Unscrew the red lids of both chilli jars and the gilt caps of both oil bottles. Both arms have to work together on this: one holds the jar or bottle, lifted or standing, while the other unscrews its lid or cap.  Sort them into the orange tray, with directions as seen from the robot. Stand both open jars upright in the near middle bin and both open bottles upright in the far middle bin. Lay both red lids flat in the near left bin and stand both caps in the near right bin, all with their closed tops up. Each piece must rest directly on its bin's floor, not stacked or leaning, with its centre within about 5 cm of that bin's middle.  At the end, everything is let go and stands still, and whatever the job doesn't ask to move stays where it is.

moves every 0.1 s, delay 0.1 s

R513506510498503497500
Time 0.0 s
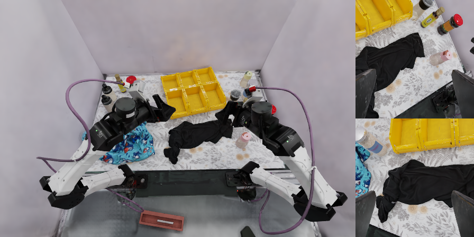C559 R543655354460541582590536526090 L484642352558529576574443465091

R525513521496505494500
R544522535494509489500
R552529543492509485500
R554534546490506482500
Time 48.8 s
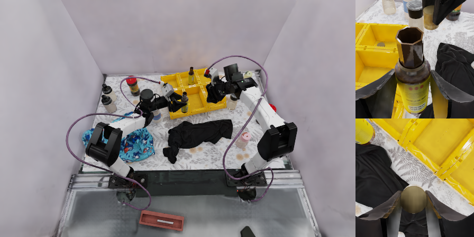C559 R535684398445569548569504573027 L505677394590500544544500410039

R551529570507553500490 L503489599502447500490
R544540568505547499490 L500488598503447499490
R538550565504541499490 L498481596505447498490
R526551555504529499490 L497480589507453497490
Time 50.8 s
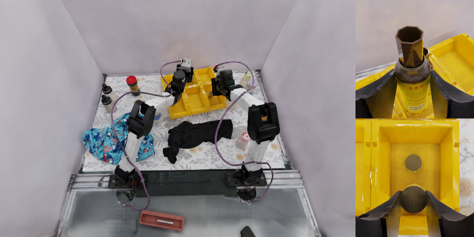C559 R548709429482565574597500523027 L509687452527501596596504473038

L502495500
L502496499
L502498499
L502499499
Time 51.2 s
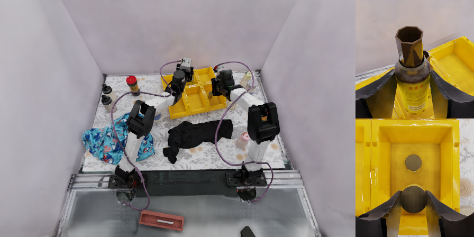C559 R548709429482565574597500523027 L509685453527500596596504473038

L502500499
L502501499
L502501499
hold
L502501499
hold
R501507499 L500510504
R501514498500501500490 L500520509500500499490
R501528498 L500538511
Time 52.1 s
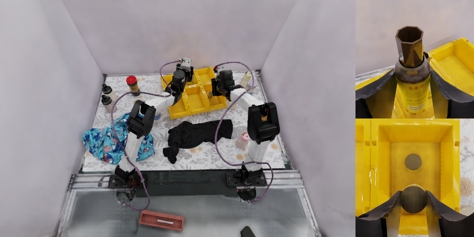C559 R549711428482566573597500523027 L509686453527499596596503473039

R501537501 L499554510
R499542505 L496561507
R498546507 L494559505
R498537509 L492546503
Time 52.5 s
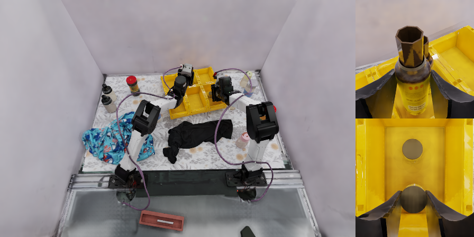C559 R549723426483567572597500523027 L510702456527499596596504473039

R498525509503501501490 L492535501
R497509510504501501490 L491522500
R498501510504501501490 L491513500
R498501507503501501490 L491510500
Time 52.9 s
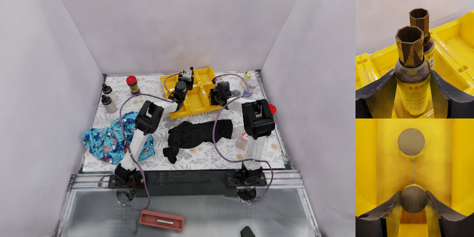C559 R549729427482566573597500523027 L510708456527498596596503473039

R499503505 L491512500
R499504503501501500514 L491514499497500500514
R499504503501501500512 L491514499497500501508
R499505502500501500511 L492512499497500501528
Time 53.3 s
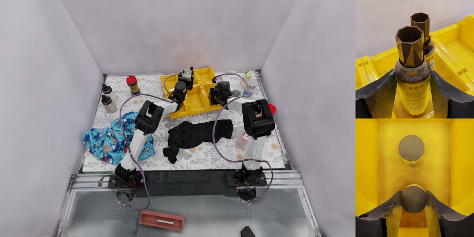C559 R549729428482565574597500523038 L510707456527495596596502473048

R499504501 L494511499496501501518
R500490496 L495508486495501502527
R500475493 L494502473494501502514
R501454487 L490485456495501502522
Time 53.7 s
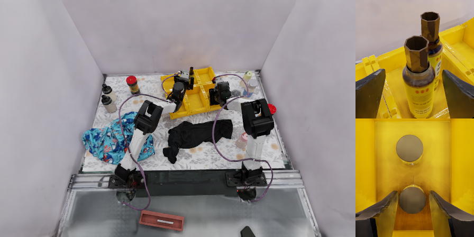C559 R549730428483566573598500522038 L506711454526498596596503474078

R502433483 L490456446498501500513
R503412479503499500506 L489429442500501498509
R503403477504499501506 L489417442
R503401473503499501515 L471428452495498499500
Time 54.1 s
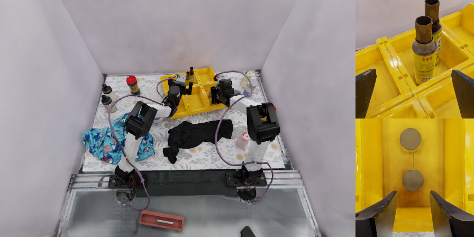C559 R550714422483566573598500522043 L502694439528496596596502472090

R504404467501498500512 L452451462486495502500
R494415457502490503525 L430489481475491506500
R483425448503482507517 L414518497467489508500
R468446443506471511525 L408541505462489509500
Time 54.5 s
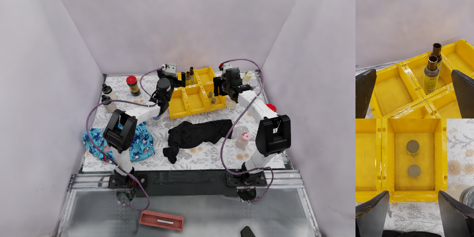C559 R550689414479562576597502525070 L484669432521497598598498479090

R456462443508463514514 L412548505459491508500
R451481443509457515516 L418538502460493506500
R449489445511454516507 L422525498462494504500
R450486447514453518507 L422520496464494503500
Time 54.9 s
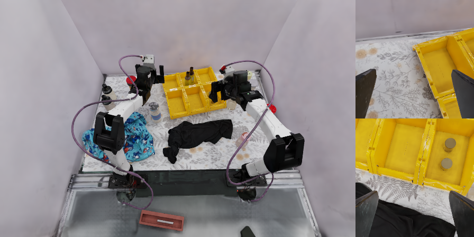C559 R540683398448553567583513554088 L453675439506526596600499494090

R452479446518453519500 L422528495462493503500
R454472445520453521500 L425547496460494503500
R457470443521452521500 L429560496458495503500
R461470441521452522500 L453572497463498502500
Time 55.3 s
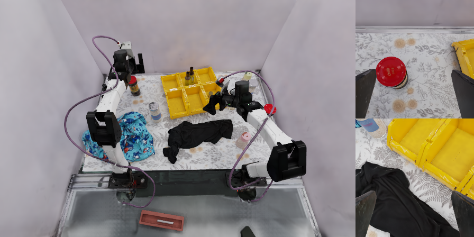C559 R528683384418535545553520582090 L426672445495544590600499506090

R465471439521452521500 L474576499470500501500
R469473435521452522500 L497569496477503500500
R470473433521452522500 L506556497483504500500
R469486441518459518500 L509533496489504500500
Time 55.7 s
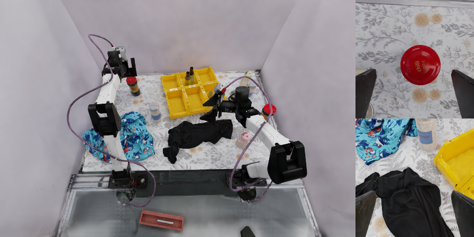C559 R520680369402513513515514598090 L417690448493561579600500509090

R466498450515467514500 L508517494492503500500
R472506467510478508500 L508509493494503500500
R479509479507487505500 L508509493494503500500
R489500489506494503500 L508509493494503500500
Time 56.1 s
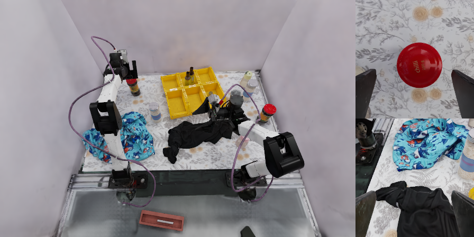C559 R510683357401502487487505599090 L417692448493562578600500508090

R495497493504497502500 L507509493494503501500
R498498495 L507510493494502501500
R499500495 L505511493494502500500
R499501495 L504511493494501500500
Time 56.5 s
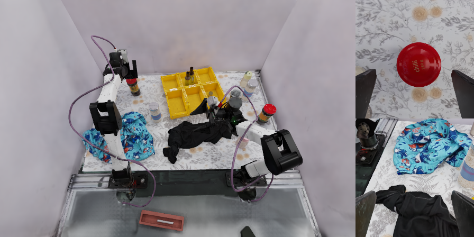C559 R510681357401500486486499599090 L418692447494563578600501507090

R499502494498498499500 L502509495496500500500
R500502495 L500505497
R500502496
R501501497
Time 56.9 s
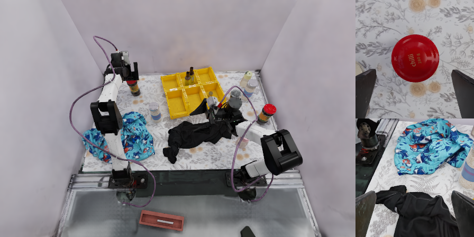C559 R509682357401500485485500599090 L419695446495566575600501506090

R500500498
hold
hold
R500498499
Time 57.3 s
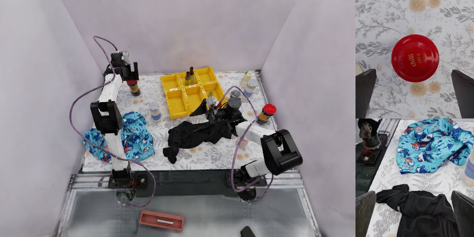C559 R509683356401501485485503599090 L419695446495566575600501506090

R501497499
R501497500
R500498500
hold
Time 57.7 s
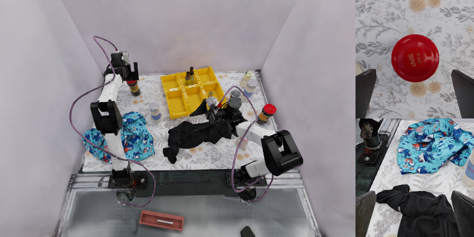C559 R509682356401501485485502599090 L419695446495566575600501506090

L500498500
L500497501
L500496501
L500496501
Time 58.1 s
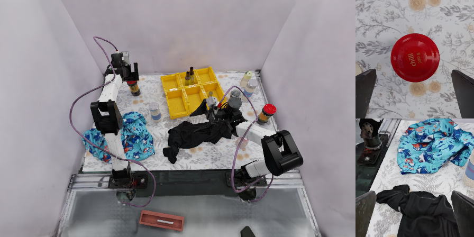C559 R509682356401501485485502599090 L419696446495566575600501506090

L500496500
L500497500
L500501505
L500506510
L500512513
L501518515
L501521515
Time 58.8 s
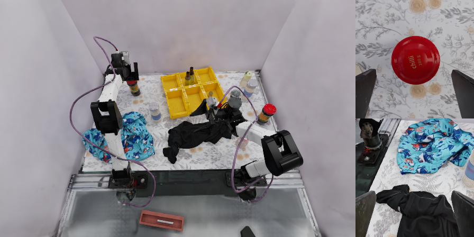C559 R509682356401501485485502599090 L419697447495565575600501506090

L501519514
L500512511
L500508508
L500505507
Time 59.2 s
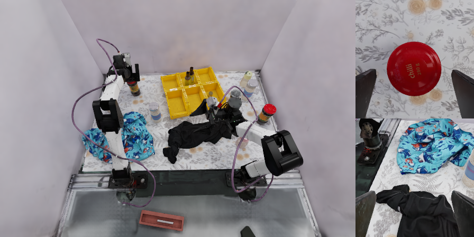C559 R509682356401501485485502599090 L419700449495566575600501506090

L500504506
L500505505500500500489
L500506505500500500489
L500505505500500500460
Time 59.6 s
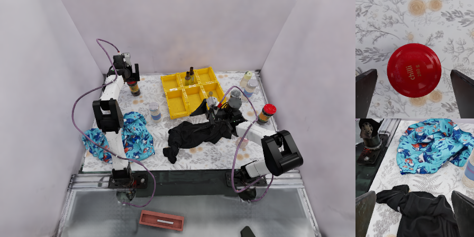C559 R509682356401500485485502599090 L419701450495565575600501506080

L500503504500500500460
L500500503500500500460
L500499501500500500460
L500499500500500499460
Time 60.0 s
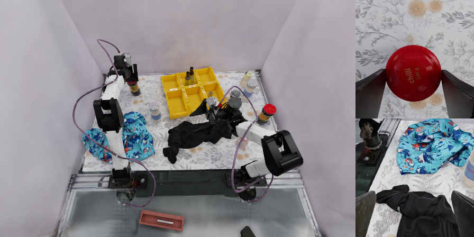C559 R509682356401500485485502599090 L419702451495565576600501506066

L500499499500500499460
L500486499
L501472499
L501452498
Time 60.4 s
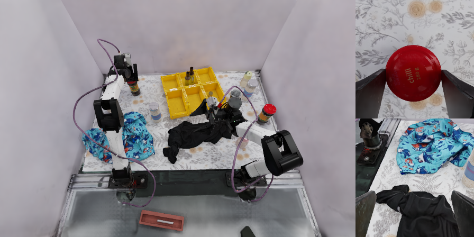C559 R509682356401500485485502599090 L419702451495567574600501506066

L501432498
L501419492504500500490
L502413486508500500490
L502423473507500500490
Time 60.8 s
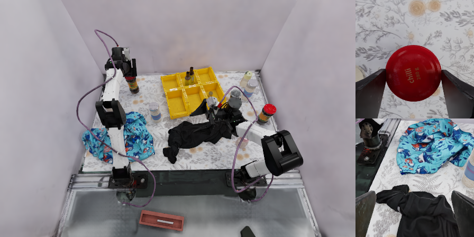C559 R509682356401500485485502599090 L419688451495569573600501506066

L502436466504500500490
L505434458504502500490
L508417455508504500490
L520399450514512500490
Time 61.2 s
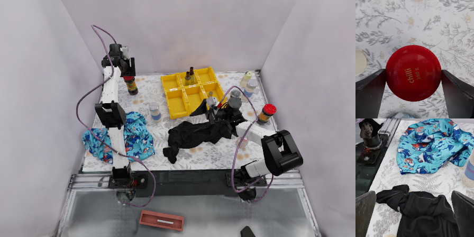C559 R509682356401501485485502599090 L419687442495577564600501506066

L531390444517520499490
L547395438517531498490
L559409433514540497490
L566431430510545497490
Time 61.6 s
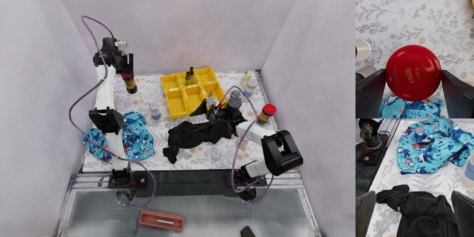C559 R509682356401501485485502599090 L428663427509570570599501487066

L568448429507548497490
L569460427505550498490
L569463424506551497490
L569466421507552496490
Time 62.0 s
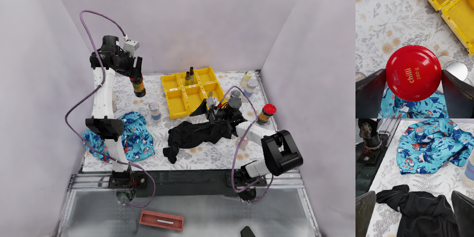C559 R509682356401501485485502599090 L447657410538572558585498447066

L570467417508552494490
L569475415508552493490
L568484415506552493490
L565498418505550492490
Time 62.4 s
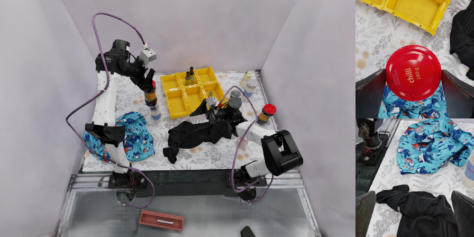C559 R509682356401501485485502599090 L466654390560572535553498415066

L562508422504548491490
L557520427504545491490
L554523433506543489490
L551522443507539487490
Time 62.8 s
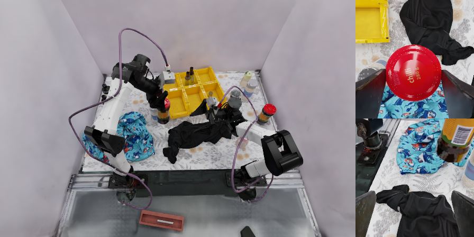C559 R509682356401501485485502599090 L483666368567574502512492401066

L548520449507536485490
L539510460506529485490
L532502468505523485490
L521489477504515485490
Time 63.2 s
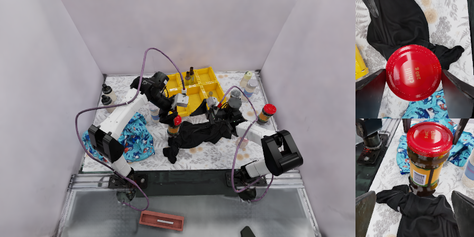C559 R509682356401501485485502599090 L494679357566573484483494402066

L514482483503510486490
L508479485501507487490
L506479484500506488490
L505479483499505489490
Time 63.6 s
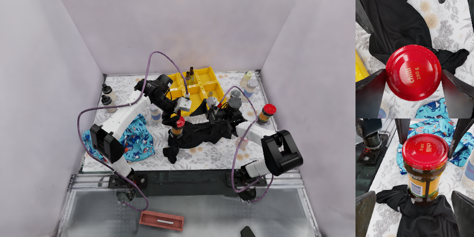C559 R509682356401501485485502599090 L496680357567573483478497402066

L505479482498505489490
L505480483498504489490
L505484485497504491490
L505491489496503493490
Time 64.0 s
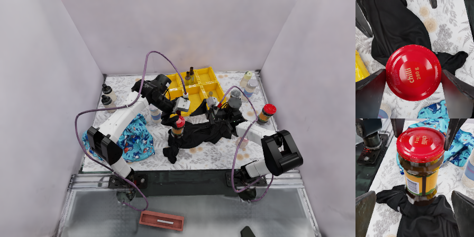C559 R509682356401501485485502599090 L496675354571569483476501403066

L505497495496502496490
L503501498497501498490
L502502500
L501504501
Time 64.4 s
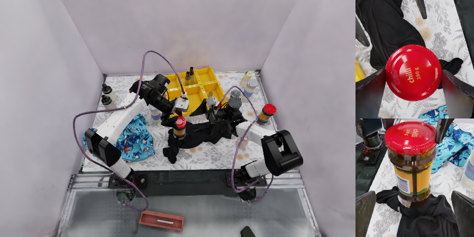C559 R509682356401501485485502599090 L497673352573565480474500403066

L500504502
L500504502
L500503502
L500502502
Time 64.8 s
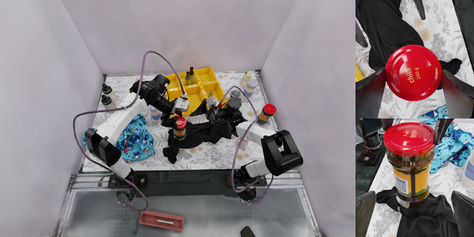C559 R509682356401501485485502599090 L497674352573565480474499403066

L500502503
L500502502
L500502502
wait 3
R493504498
R485508496
R476511493
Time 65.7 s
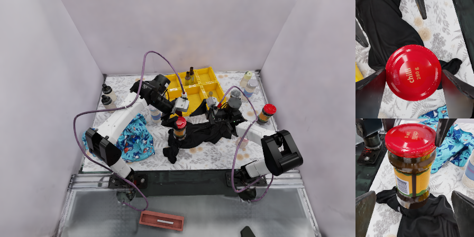C559 R508683355401501483483502599090 L497674352573565479474499403066

R470513494
R470510497
R471508500501503501500
R477504503502504502500
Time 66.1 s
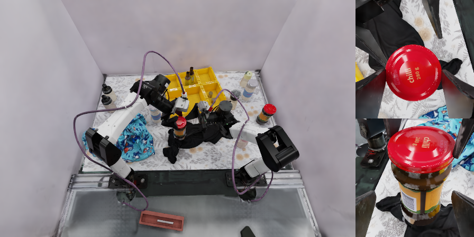C559 R499687351402501480481505598090 L497674353573565480474499403066

R481499505503504502500
R489494506503504502500
R494491506503503503500
R497492505503503502500
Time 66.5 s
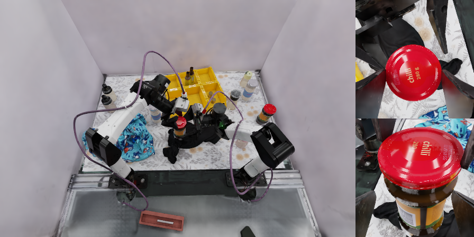C559 R494688351402501482482504598090 L497674353573565480474499403066

R498493504503502502500
R499495503502502501490
R499495502502501501490
R499495502502501501460
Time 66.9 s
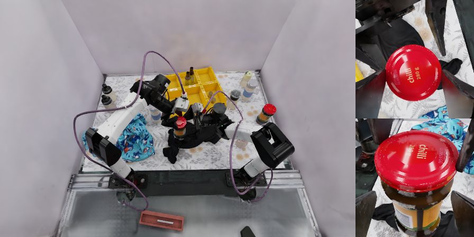C559 R494688352401501484484504599081 L497674353573565480474499403066

R499495501502500501460
R499496500501500501460
R500497499501500501460
R500497498501499501460
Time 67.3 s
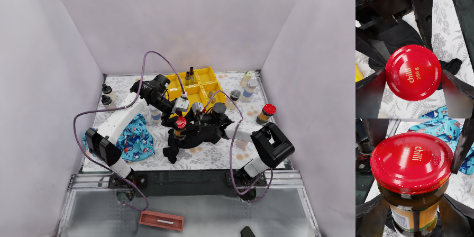C559 R494688353401501485485503599057 L497674352573565479474499403066

R500497498501499501460
R500497499501504501490 L500501501500495501490
R500497499501508501490 L500501501500489501490
R500497500501518501490 L500501502500478501490
R500495502502527501490 L501500504501469501490
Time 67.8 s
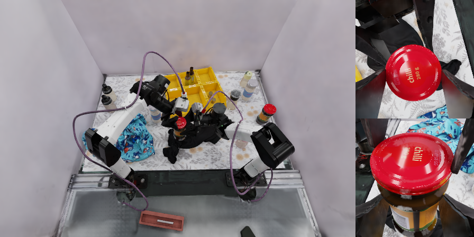C559 R494689352401502488488505599057 L497675352574564482479497402066

R502493505503534501490 L501499507503460501490
R504493511504539501490 L502498513503455502490
R505494516504540501490 L503499518504453501490
R507494519504540502490 L503500520503453501490
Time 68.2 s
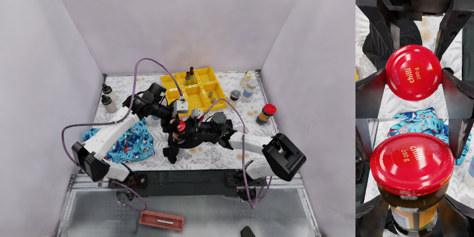C559 R492689349401504515515505599057 L496675349575566507512497401066

R508494519504534502490 L504500521503460500490
R509491518505529503490 L503498519504466499490
R509488517505520504490 L504492518504476498490
R509487514505514505490 L504488515505484497490
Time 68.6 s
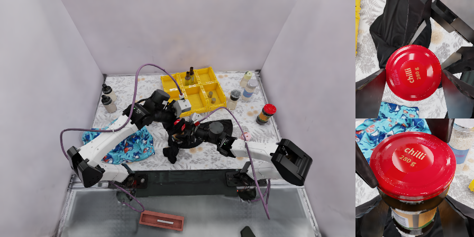C559 R492692351409510540541503591057 L497676352567568529540498409066

R507483510506508507490 L502482510504490498490
R504479508508505509490 L498477509504491501490
R502478506509503510490 L497470509504492502490
R500478504509502511490 L495471507502493503490
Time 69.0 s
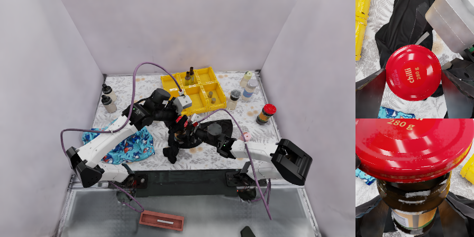C559 R494696353412515545546504589057 L499668353571562533544499410066

R499476505509501511490 L493486505500494506490
R498473505509501512490 L491498503498494508490
R497469505510501512490 L491506502498494508490
R497467504510501513490 L491508502498494508490
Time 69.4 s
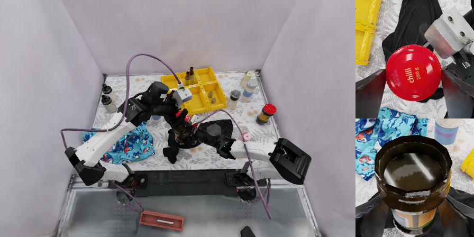C559 R494698353412516545546504589057 L500662354571562534544499410066

R498467505510501513490 L492508503499494507490
R498468505510501512490 L493506504500494506490
R498469504510501512490 L494506505501494506490
R497470504509500511490 L494505505501494505490
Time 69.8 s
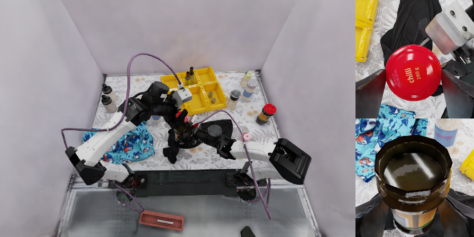C559 R494697353412514546546503589057 L499663354570563534545498411066

R497471503508500510490 L494505505501495505490
R497474503507500509490 L495504505501496504490
R497478501506500508490 L496502504501497503490
R498483501504500506490 L498500502
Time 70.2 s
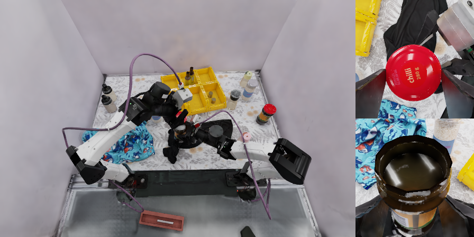C559 R494693353412507546546502589057 L498664355566566536548501412066

R499488501503500504490
R500494501
R500498500
hold
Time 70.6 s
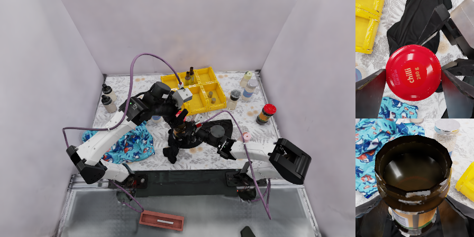C559 R493690354411502546546501589057 L497664355564567538549502413066

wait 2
L487501505
L472501510
L462510527
L456519541500503500490
L471533551500507500490
